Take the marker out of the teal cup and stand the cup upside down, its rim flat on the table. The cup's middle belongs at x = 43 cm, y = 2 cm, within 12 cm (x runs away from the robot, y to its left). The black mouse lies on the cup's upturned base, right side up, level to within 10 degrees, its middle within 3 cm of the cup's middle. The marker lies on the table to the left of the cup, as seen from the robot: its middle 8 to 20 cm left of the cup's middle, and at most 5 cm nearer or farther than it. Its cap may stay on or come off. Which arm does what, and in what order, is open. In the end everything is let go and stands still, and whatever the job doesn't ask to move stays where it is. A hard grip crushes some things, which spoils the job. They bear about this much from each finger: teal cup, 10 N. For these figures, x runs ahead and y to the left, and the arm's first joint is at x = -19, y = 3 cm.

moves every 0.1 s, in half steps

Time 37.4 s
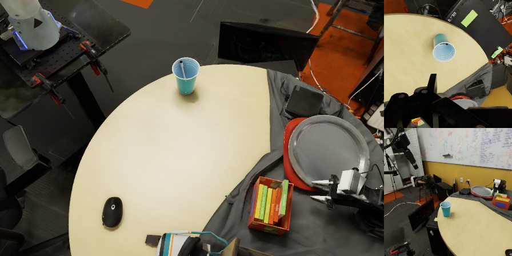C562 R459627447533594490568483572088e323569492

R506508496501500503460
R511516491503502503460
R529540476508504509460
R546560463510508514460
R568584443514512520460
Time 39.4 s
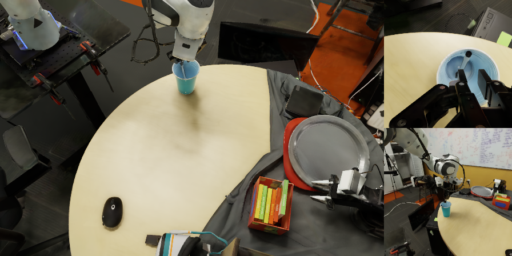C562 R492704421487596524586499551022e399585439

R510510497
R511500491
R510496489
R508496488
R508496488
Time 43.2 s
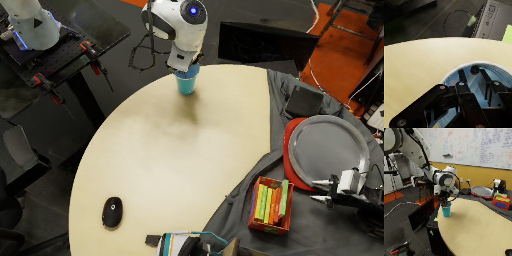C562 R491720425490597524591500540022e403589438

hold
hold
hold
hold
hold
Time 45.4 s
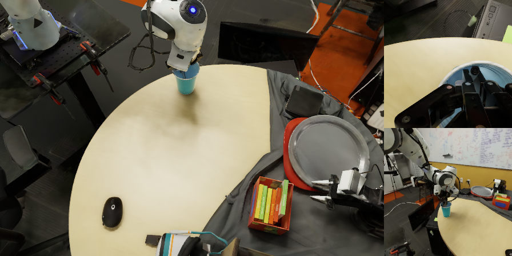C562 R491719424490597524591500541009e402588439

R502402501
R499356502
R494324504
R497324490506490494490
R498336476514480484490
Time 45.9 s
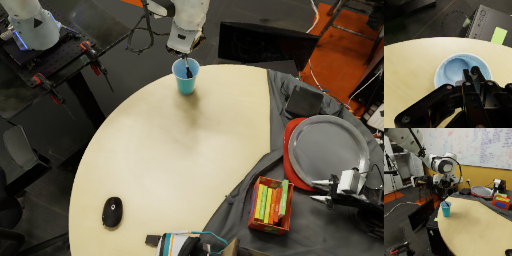C562 R493696423492597524590497543009e396581442

R503398440525458464490
R507456410532440450491
R502516395526430437490
R501532422519448451491
R505554428511448442490
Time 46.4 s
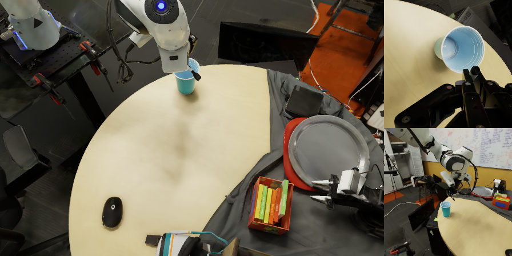C562 R493689406511592537565465568009e389579435

R504566444501448435490
R505554461496458444490
R491562457491458440491
R491544470493468453490
R488554466487464445490
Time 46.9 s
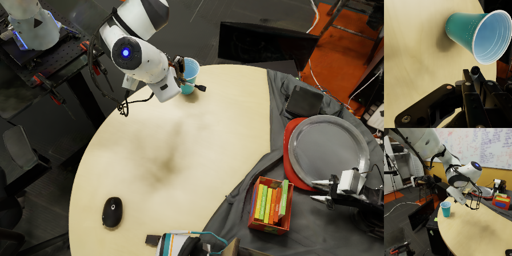C562 R492701397533585541528450582009e385583426

R491540476488472456490
R487554470484466448490
R491542478487472458491
R485554482476472454490
R480566485467470449490
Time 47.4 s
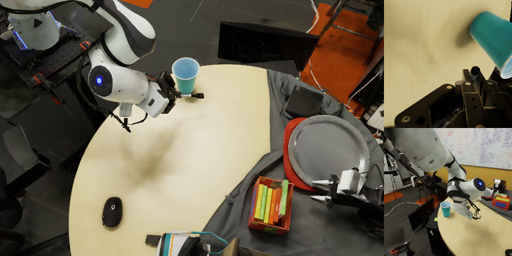C562 R488712391549578539498456590009e380588416

R474568495460472450490
R471566505458474454490
R475556506463480460491
R483546507467484466490
R492538504474488472490
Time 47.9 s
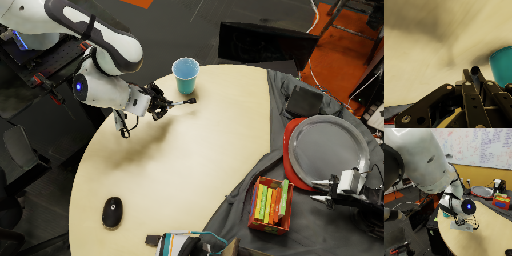C562 R481726391563573528477483596009e371597405

R499532502479490476490
R508528501483492482491
R513524498486496485491
R516518497489498488491
R518512498491498489491
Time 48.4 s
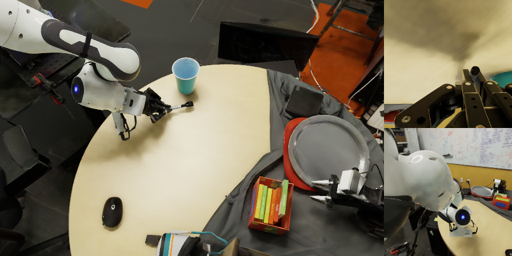C562 R480734392566571524471494596009e365607397

R517506493493498489491
R518502491495500490491
R517500487495500490491
R520498486497500490491
R520494486497500490491
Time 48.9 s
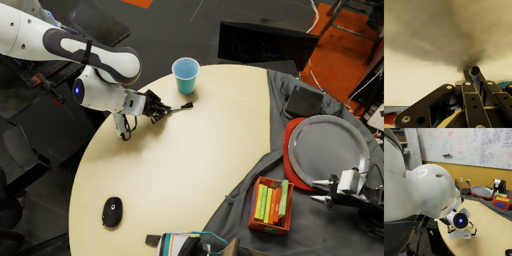C562 R479738393567570523470497595009e364612395

R520492486496500492491
R518492485496500492491
R517492487496500492491
R517492487496500492491
R515492486498500493491
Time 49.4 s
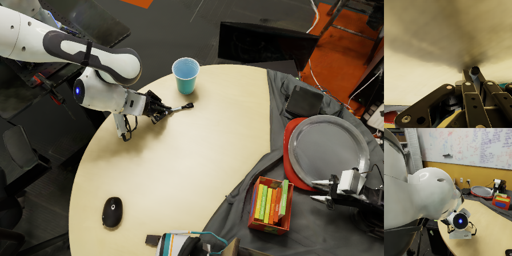C562 R480738392568570522470498595009e363614394

R515492488498500493521
R515492488498500493521
R515492488498500493520
R513492487499502496511
R512492489
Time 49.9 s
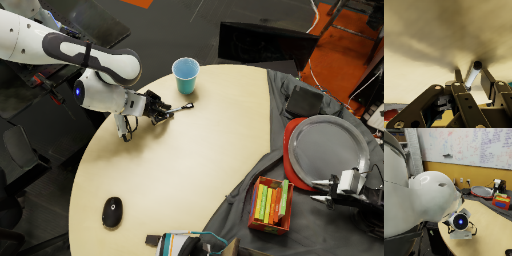C562 R481738392569569522470499595030e363615393

R510492491
R508492496
R503494499
hold
hold
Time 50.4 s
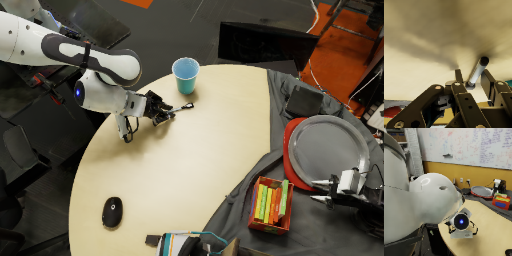C562 R482737391570568522471500596030e362616393

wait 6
R496488501
R494476500504502501500
R489440501511506506500
R481410500518510510500
R478404509540524524540
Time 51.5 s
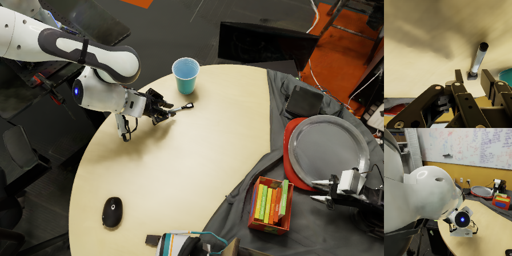C562 R483732390570567523476492597031e363611395

R475410519561536538540
R476430526576546549540
R483444526581552553540
R494450525585556554536
R501452522586558552527
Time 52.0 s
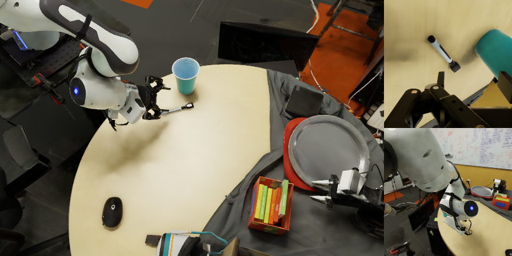C562 R480723395559570539513444582074e371593407

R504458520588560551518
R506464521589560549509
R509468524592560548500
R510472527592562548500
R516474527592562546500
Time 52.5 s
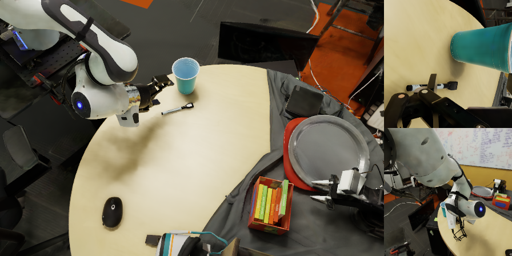C562 R478719400555564554555424534088e375591411

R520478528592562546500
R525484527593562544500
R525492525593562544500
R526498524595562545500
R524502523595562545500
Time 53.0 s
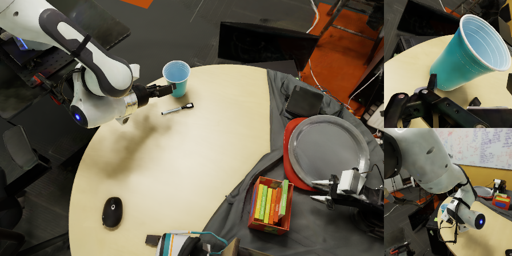C562 R479718407562546563577451460088e376595408

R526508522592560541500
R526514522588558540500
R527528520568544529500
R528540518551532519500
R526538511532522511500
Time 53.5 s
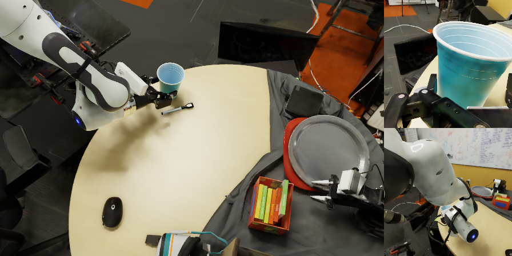C562 R480724412571534562567494426088e377602404

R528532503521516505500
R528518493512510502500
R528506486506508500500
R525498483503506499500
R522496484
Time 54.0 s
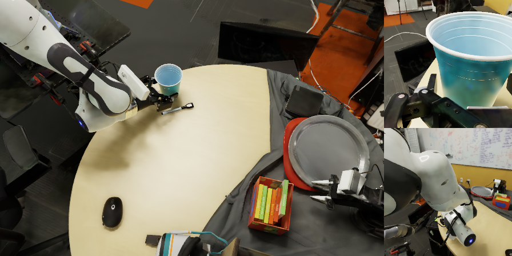C562 R481728413573532561565500424088e378606402

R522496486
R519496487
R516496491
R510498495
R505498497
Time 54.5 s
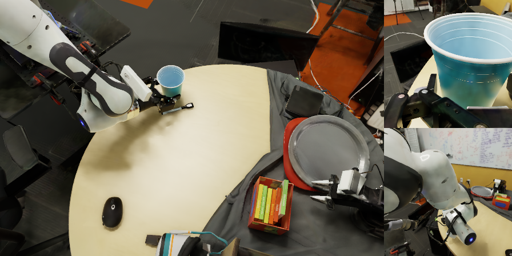C562 R484728412574532560563500422088e379606402

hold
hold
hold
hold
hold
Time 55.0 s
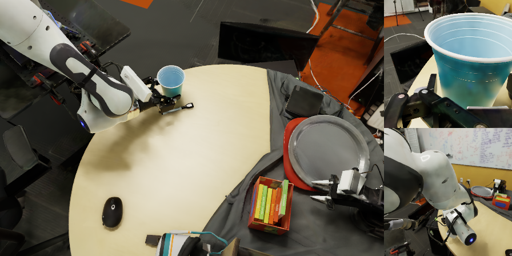C562 R484728412574531560563500422088e380607402

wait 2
R496512499
R493522496
R491530495
R491528495
R500522500
R506514506
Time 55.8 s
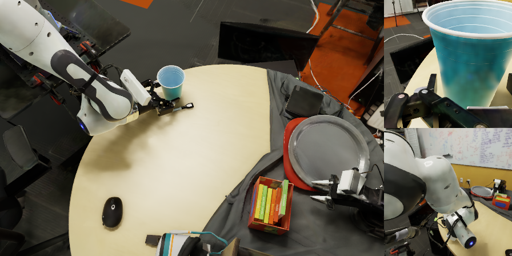C562 R483732411575531559562502421088e380609401

R511510510
R514508513
R515508518
R515508518
R511508512
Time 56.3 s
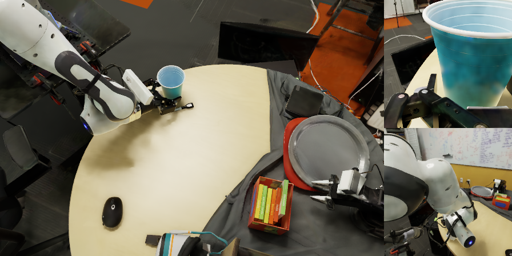C562 R485732413574530560563502422088e381610401

R508506507
R506506502
R506504500
R506504500
R506506502
R504506501496500501495
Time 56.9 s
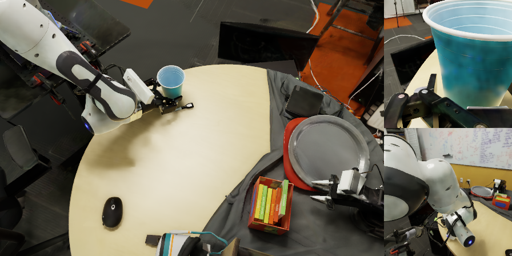C562 R485732413574530560563501422087e381611401

R504506501497500501495
R502504501
hold
hold
hold
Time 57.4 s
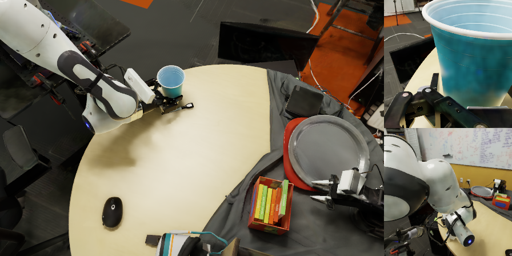C562 R486733414574531560563500422082e382611401

hold
R500502500
R500504500
R500504500
R500504500
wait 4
R498500499498500499495
R497500501500500500495
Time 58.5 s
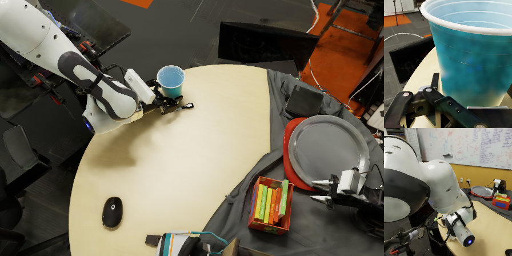C562 R486734413574531560563500422079e382611401

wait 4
R497492501
R497482501
R497460501
R497438501
R497422501
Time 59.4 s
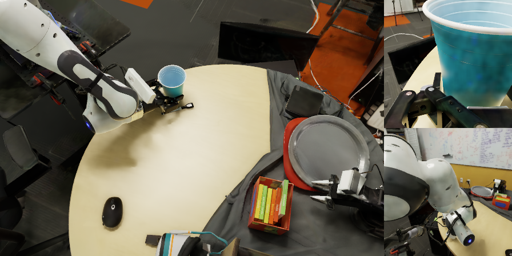C562 R487732413574530559562499422077e381610401

R492414504
R487422506
R483434507
R480452508
R480464508
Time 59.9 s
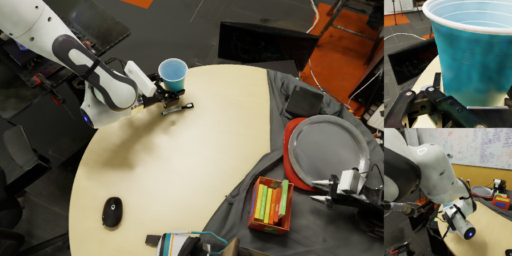C562 R488723413574532559563498422077e381603404

R482472509
R485474508
R485474506
R486474504
R489476502
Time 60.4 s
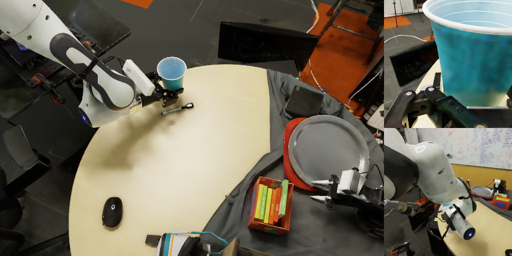C562 R487722413574531560563500422077e380602405

R490482503
R495490503
R499496504
hold
R502504501
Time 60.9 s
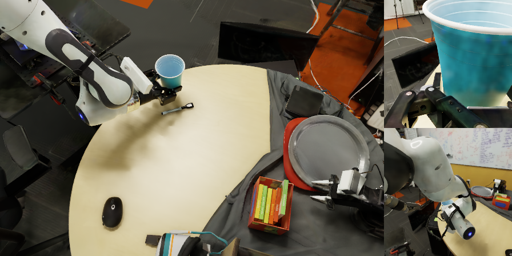C562 R485719414574530560563501422077e378600406

R502506501
R503506499
R503506499
R503506499
R503506499
R503506499
R503506499
R503506499
R503506499
R503506499
R503504499
R503504499
R503502497
R501502496
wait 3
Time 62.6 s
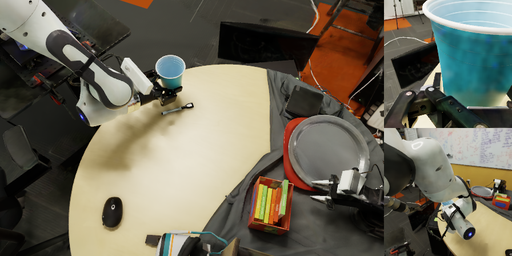C562 R486720413574530560563501422077e379601405

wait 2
R499498497493496496500
R497496495489494490500
R496488486472488476500
R495482477460484463500
R492470468443476445500
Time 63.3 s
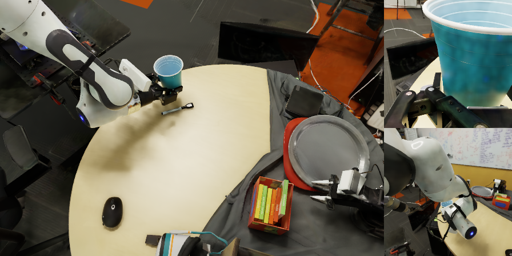C562 R486720412573531560567481428077e378601405

R489462458431470430500
R485454451421468421500
R484450448417466415500
R486450449414466412500
R489450452414466412500
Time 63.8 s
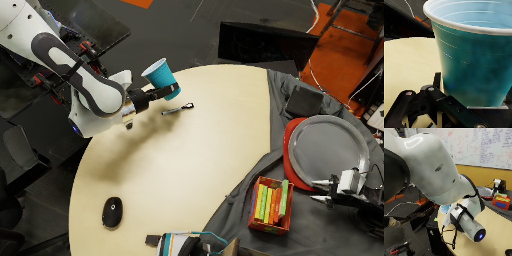C562 R483714402574528561555422469077e374601403

R493454453412466409500
R493456453412468409500
R493462451413468407500
R493466451413470407500
R494472449411472407500
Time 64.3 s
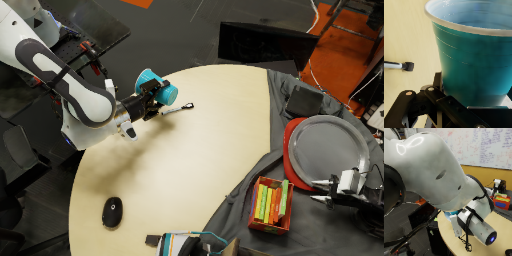C562 R481708394574524563505405530077e369603400

R494476449412472405500
R494484449412474405500
R495492447413474403500
R495502447413476403500
R495510447413478403500
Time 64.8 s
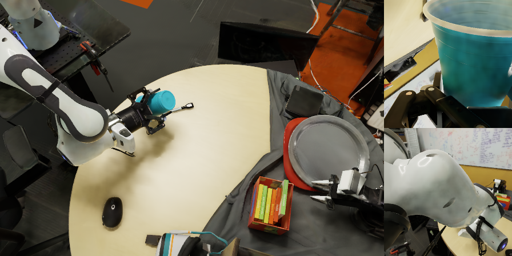C562 R479709385574519564452449571077e364611395

R496516450424482413500
R495520452434484421500
R488530456456488443500
R481540458473494461500
R474530458486498478500
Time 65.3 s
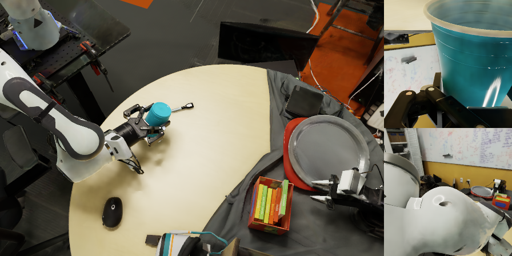C562 R476716378574515565435494575078e361623391

R466516457492498487500
R464516456492500493500
R465514461491500497500
R472508471493500496500
R475504479495498496500
